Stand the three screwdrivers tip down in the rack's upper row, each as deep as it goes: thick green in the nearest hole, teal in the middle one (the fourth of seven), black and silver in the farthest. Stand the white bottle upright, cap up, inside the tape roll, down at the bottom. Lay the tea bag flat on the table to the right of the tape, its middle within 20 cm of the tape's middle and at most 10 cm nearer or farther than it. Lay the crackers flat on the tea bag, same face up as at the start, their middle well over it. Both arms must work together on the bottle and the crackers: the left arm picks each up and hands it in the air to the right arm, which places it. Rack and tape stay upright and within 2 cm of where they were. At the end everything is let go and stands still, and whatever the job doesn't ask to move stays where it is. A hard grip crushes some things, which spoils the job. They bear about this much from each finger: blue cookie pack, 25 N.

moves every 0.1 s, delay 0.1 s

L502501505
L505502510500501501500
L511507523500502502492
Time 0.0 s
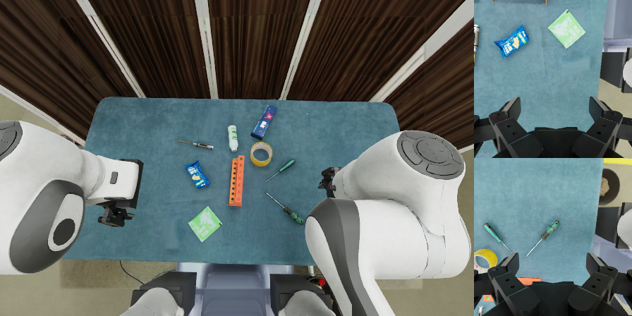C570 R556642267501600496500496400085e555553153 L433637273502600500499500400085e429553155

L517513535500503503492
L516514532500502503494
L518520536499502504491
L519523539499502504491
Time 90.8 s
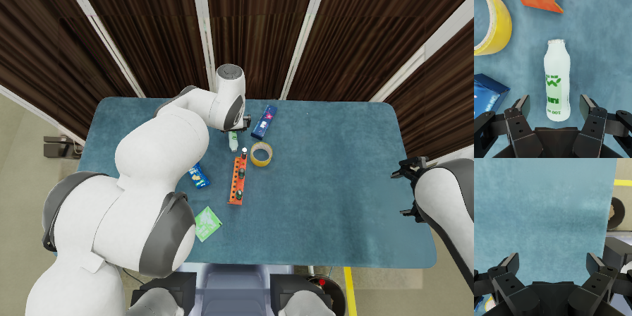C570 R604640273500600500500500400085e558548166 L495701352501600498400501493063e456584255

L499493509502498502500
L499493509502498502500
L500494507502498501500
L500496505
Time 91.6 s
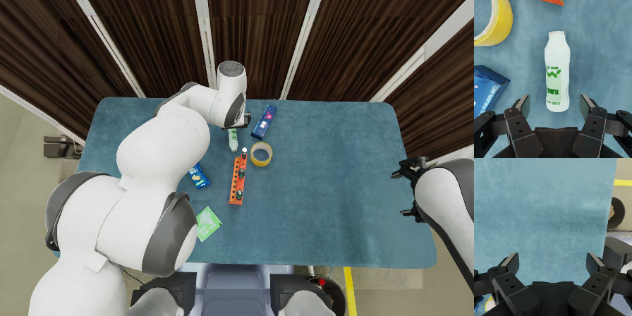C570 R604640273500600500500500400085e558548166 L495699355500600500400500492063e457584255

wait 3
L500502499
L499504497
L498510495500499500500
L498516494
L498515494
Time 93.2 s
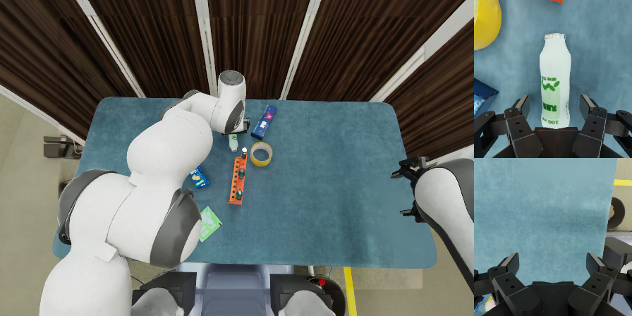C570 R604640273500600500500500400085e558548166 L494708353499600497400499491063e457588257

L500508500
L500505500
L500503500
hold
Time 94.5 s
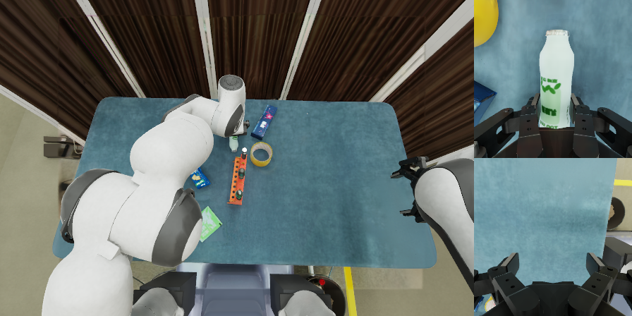C570 R604640273500600500500500400085e558548166 L495710354500600500400500490034e458589257

L498499497499500500466
L498499498499500500466
L499499498
hold
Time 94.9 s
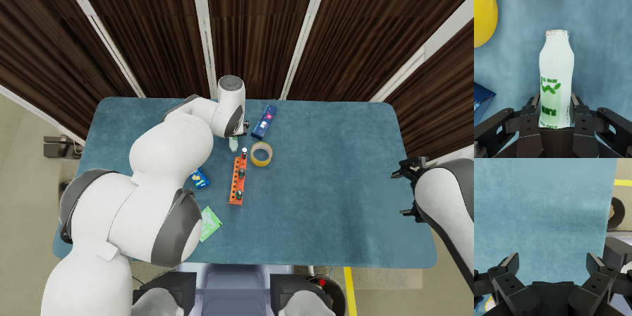C570 R604640273500600500500500400085e558548166 L494710353500600500400500490034e458589257

hold
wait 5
L501495500499498499490
L501490499498497497490
R495499503501502502500 L502479498495493494490
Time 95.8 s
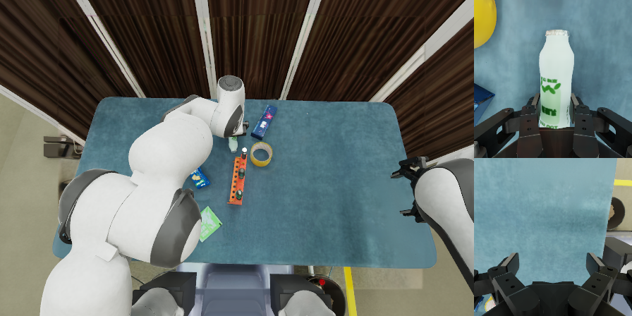C570 R604640273500600500500500400085e558548166 L494710353500600500401500490034e457588257

R489499506501503503500 L504468497492489490490
R476498513503506505500 L507457496490486488490
R464497519504508507500 L509451497489484486490
R465497519504507507500 L510458499491487488490
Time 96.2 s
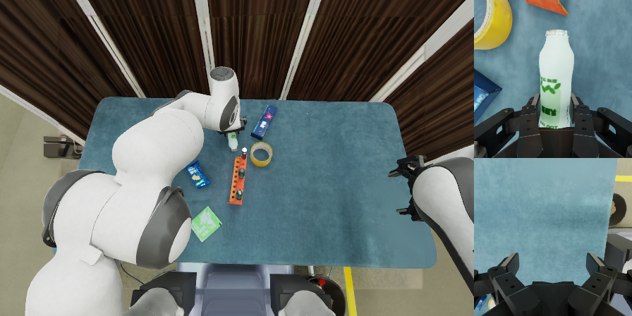C570 R601640275498600500497500400085e558548166 L493703351507599492402505480034e453585256

R462495521505508508491 L511462499491488489490
R461495523506509508491 L512466498491488489490
R458494526507510509494 L514467498490488489490
R467495522506508507500 L513475500492491491490
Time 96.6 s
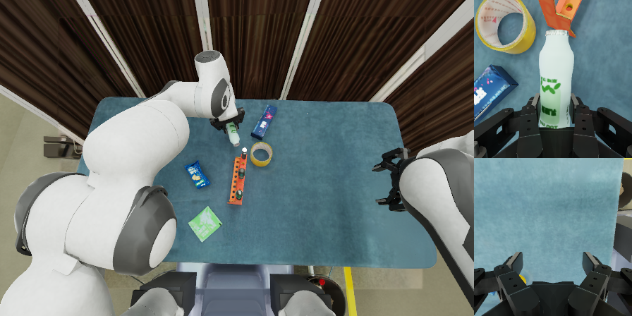C570 R590639280491600504489503401076e559548167 L494691349518597485406512467034e449581255

R466494523506509507500 L512473500492491491490
R464494524506510508500 L513471499491490491490
R460493527506511509500 L514467498490488490490
R468494523505508507500 L513472500492490491490
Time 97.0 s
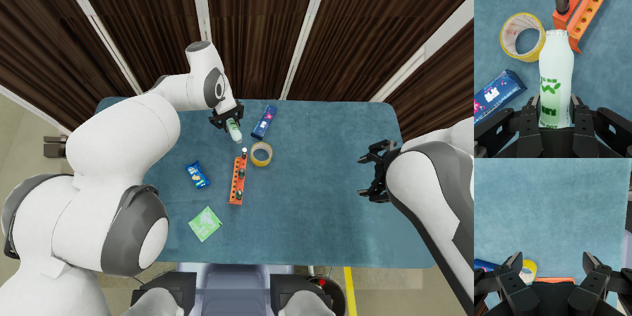C570 R579638286484598508481505402076e559548167 L495684347526594479411515457034e446579254

R468494524505508507492 L513471499492491491490
R466494526505509508492 L514470497490490491490
R461493529506511510494 L516467495489489490490
R469495524505509508500 L514472498491491492490
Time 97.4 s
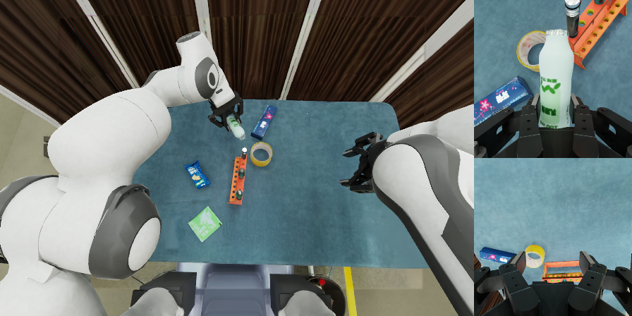C570 R569635291478597513473507404068e559548168 L497676345534590473416516447034e444577253

R468495525504509508500 L514472497491491492490
R466495526504509508500 L515470495490491492490
R461493529505510510500 L517468492488490491490
R469495525504509508500 L515473495490492492490
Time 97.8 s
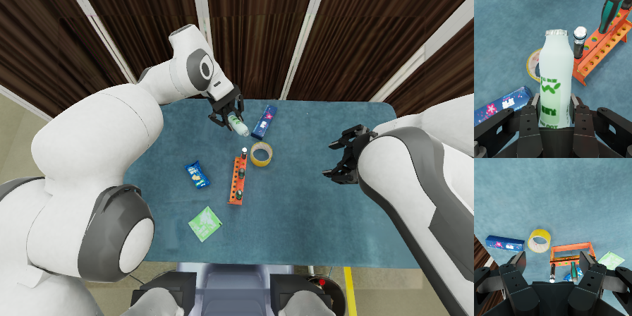C570 R558633297471594518465507406068e559547170 L499669342541585468422514439034e442576253

R468495525504509508500 L515473494490492492490
R466495526504510509500 L517473491489491492490
R461494529504510510500 L519471488487490491490
R470496525503508508500 L516476492490492492490
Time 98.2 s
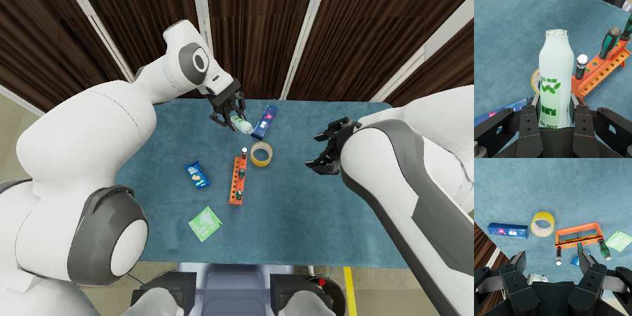C570 R547632302465591522458506410068e559547172 L502662338548579463428511431034e441575252

R469497526503509508500 L517479488489492492490
R467498528503510509500 L518482484488491492490
R462497530503510510500 L520482479486490492490
R472499524503508507500 L516486484489493493490
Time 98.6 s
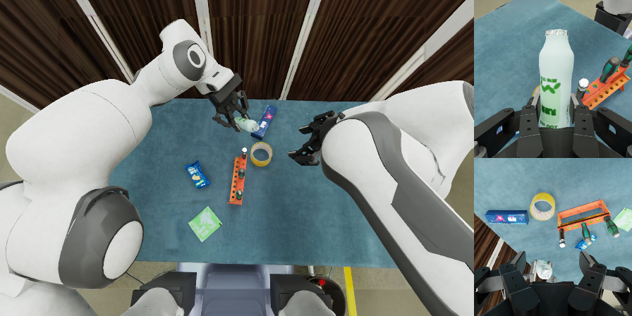C570 R537630308459587526451503413068e559546176 L505657334555572458434507425034e440574251

R471504525502508507500 L516491482489493493490
R470508527502508507500 L517494480487492493490
R476508524502507506500 L515496483489493493490
R478515524502506504500 L513498487491494494490
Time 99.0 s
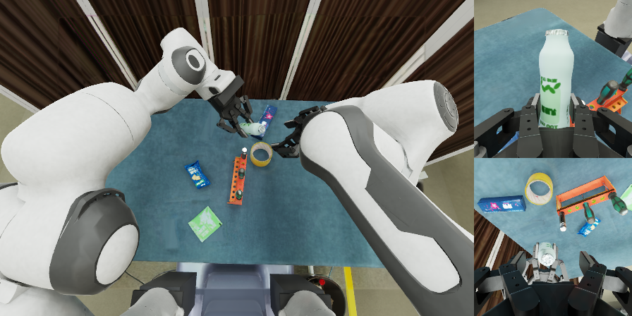C570 R527631313454584529446500416068e558546181 L509656328561565454440500420034e439572250

R482519522502505503500 L510499492493495495490
R487518520502504502500 L508497495495496496490
R490519518502503501500 L507496499497496496490
R493517517503502501500 L506494501498497496490
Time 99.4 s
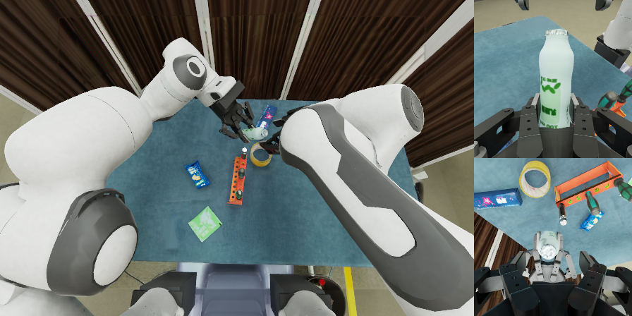C570 R521636317453583530444498417068e557545187 L511657325563560452442496419034e439572250

R494515516503502501500 L505493502499497496490
R496512514504501500500 L505493503499498497490
R497510513504501500500 L505493503499498497490
R498509512504501500500 L505494502500498497490
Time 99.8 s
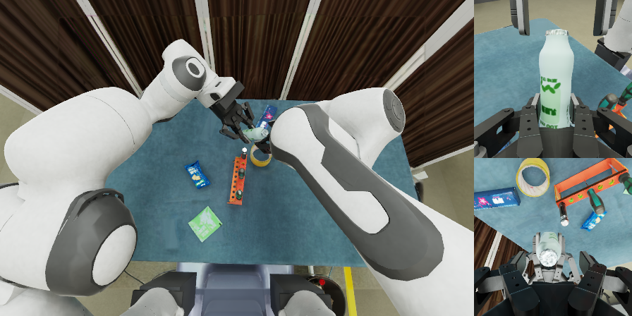C570 R518640319453583530443497418068e556545191 L511657325565559452443496418034e439572250

R498509512504501500500 L503496502
R499508512504501500500 L501499501
R499508511504501500500
R500507511503500500500
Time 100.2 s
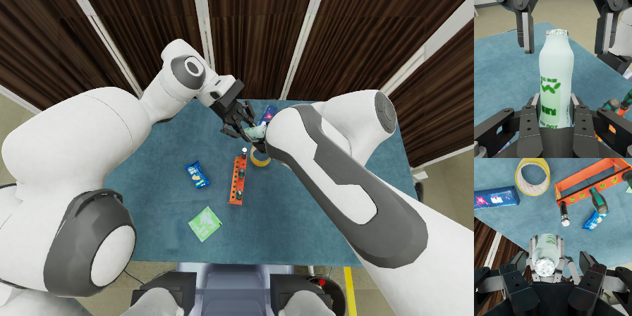C570 R517642320453583530443497418068e555546193 L512656325567557452444496417034e438572250

R501505510503500499500
R502503510504500499500
R502502509504501499500
R503502508504501500500
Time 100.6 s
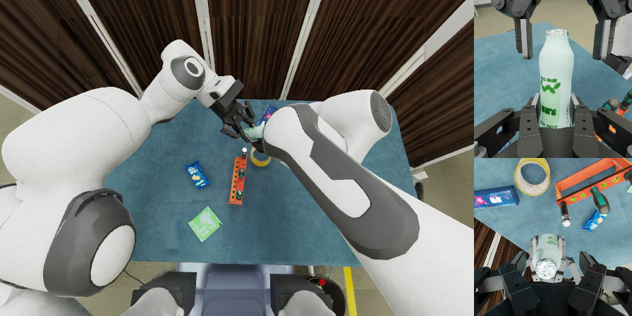C570 R516643320453583530443497418068e555546195 L512656325567557452444496417034e438572250

R503502507504501500500
R503502507503501500500
R503502506503500499460
R502502504502500499460
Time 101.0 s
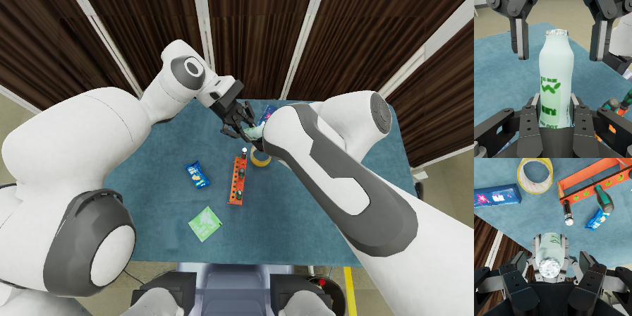C570 R517643322453582532442499418067e555546195 L512656325567557452444496417034e438572250

R501501502501500500460
R501500501500500500460
R501499500500500500460
R501499500500500500461
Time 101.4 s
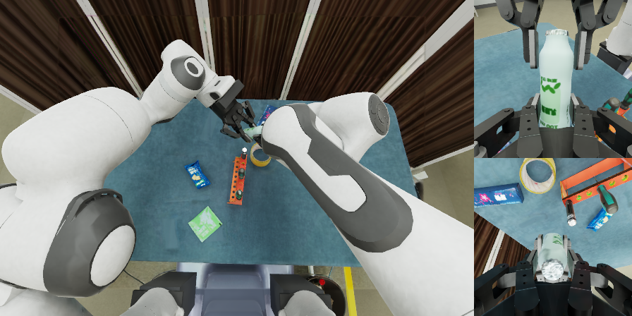C570 R517644322453582533442500418037e554546196 L512656325567557453444497417034e438572250

R501499500500500500466
R501499500500500500466
R501499500500500500466
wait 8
L500500500499500501529
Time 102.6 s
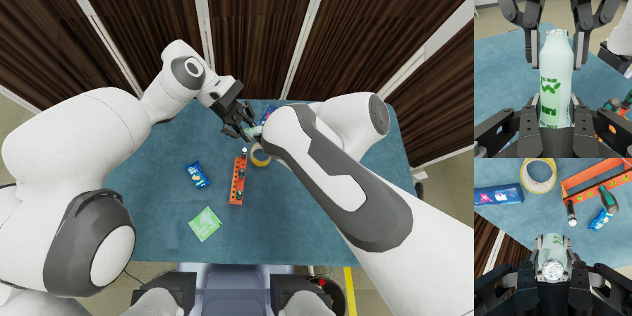C570 R517644322453582533443500418034e554546196 L512656325567557453444497417034e438572250

L500500500499500501529
L500500500499500501529
L500500500499500501521
R498499499 L500500500499500501512
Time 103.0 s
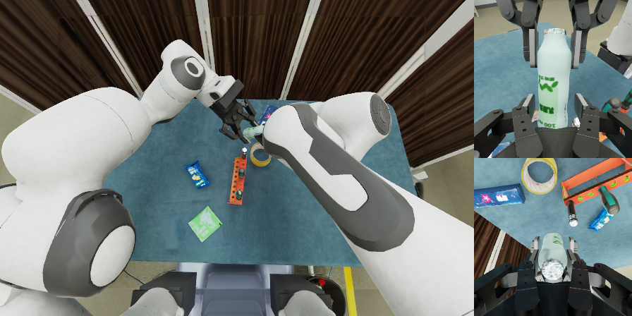C570 R518644323453582533442500418034e554546196 L512656325567557453444497417055e438572250

R497499498
R497499498
R497499498
R498499498
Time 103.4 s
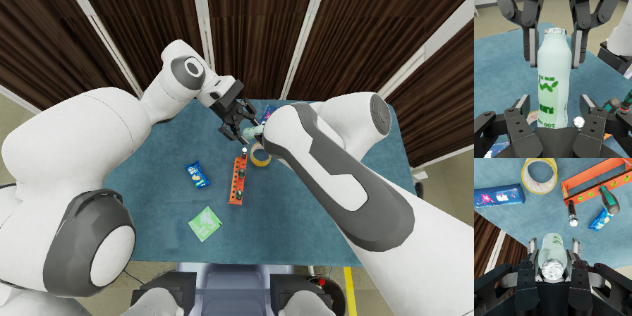C570 R518644323453582533442500418034e554546196 L512656325567557453444497417062e438572250

R498499498
R499500499
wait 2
L498498502
L495496503
L487489509
L480483513
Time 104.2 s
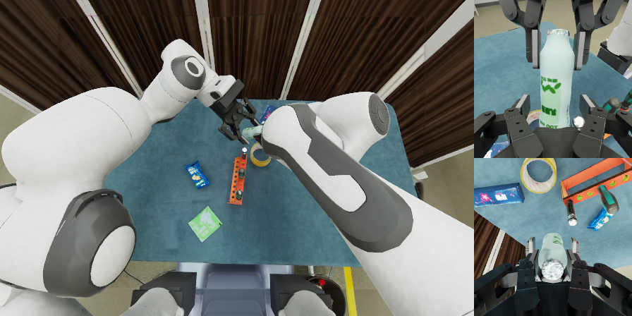C570 R517644322453582533443500418034e554546196 L512656325567558453444496417062e438572250

R502502500499500499490 L468479513501501501500
R503505502498499497490 L459477511502501502500
R504505502498499497490 L466482506
R506512505497498494490 L464486496503501504500
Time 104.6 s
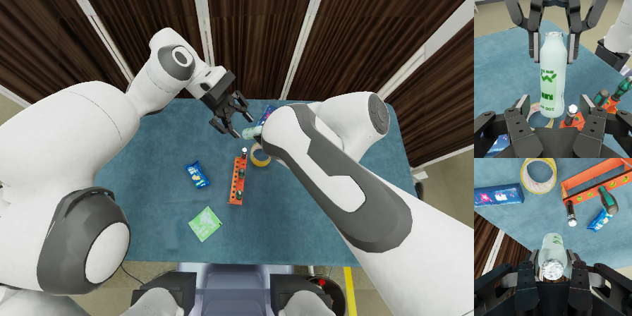C570 R517644322454582533443501418034e554546196 L504651329566560454445497417062e436571249

R508519508495498491490 L463490486504501506500
R509523510494497489490 L463493480505501507500
R510528513493497487490 L460494472506501508500
R510532514492496486490 L457496467507501508500
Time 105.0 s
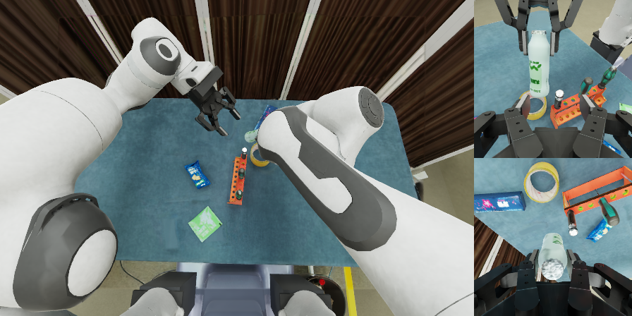C570 R519647322460587528447503415034e554546198 L494647328561565456445495417062e434567245

R510535515492496485490 L456498465509501509500
R507528513493497489490 L466500472508501506500
R506529513493497489490 L466500471509500507500
R505529512493496488490 L465501471509500507500
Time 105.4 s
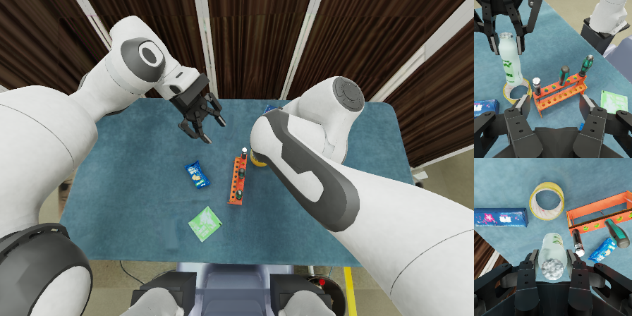C570 R521655324470593520452504412034e552548205 L483645321555573459445494417062e433559235

R506532512492496486490 L460502469510501509500
R504526511494497489490 L468502474508501506500
R503528512493497489490 L467501473509501506500
R503530511493496489490 L464501472509501507500
